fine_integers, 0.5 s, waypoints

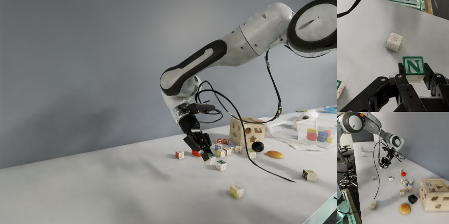R 450 115 104, -72 8 -69, -5 98 17, 30. Camera 142 590 372, 73 -66 -19, -67 -74 1
45019,11538,10422,1483,-23369,-1789,3015

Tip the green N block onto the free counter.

46166,10910,3162,121,-22334,102,22
